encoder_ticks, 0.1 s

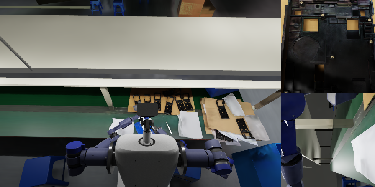R joints -60 56 43 -112 29 -13 72, 300 -74 160, 67 74 -2, -1 -2 -100, 81. L joints 3 115 -33 -39 9 74 -78, 588 53 21, 51 16 -85, 30 -95 0, 75. Camera -94 32 1398, 52 0 -85, 1 -100 0
1361,2686,2542,769,2376,1897,2862,81,2077,3355,1673,1600,2149,2893,1156,75

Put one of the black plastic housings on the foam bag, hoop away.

1361,2686,2542,769,2376,1897,2862,82,2075,3353,1681,1600,2142,2893,1154,34
